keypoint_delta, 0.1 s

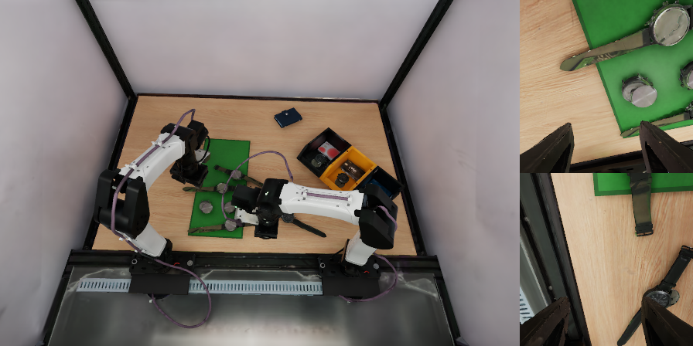R 47 868 299, 0 100 0, 8 0 100, 55. L -198 855 448, -3 100 -5, 94 1 -34, 51. Camera 972, 3 87 50, 100 -3 0

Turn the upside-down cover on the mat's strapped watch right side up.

R500500500500500496500500504 L567531525495501499513502517
